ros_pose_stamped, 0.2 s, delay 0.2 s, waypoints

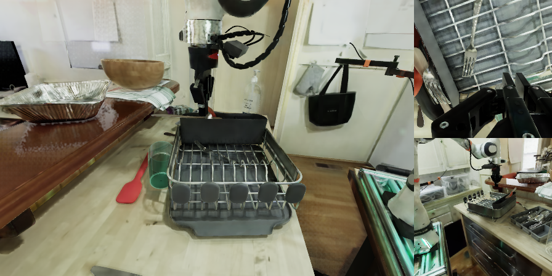R 610 129 219, -2 -3 -100, -13 99 -3, 12. Camera 387 614 397, 36 -82 -44, -91 -41 3
pose: {position: {x: 0.6101, y: 0.1289, z: 0.2186}, orientation: {x: 0.065, y: -0.998, z: 0.016, w: 0.011}}
gripper: {position: 0.0118}

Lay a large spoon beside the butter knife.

pose: {position: {x: 0.6204, y: 0.0751, z: 0.2328}, orientation: {x: 0.087, y: -0.996, z: 0.000, w: 0.002}}
gripper: {position: 0.0120}
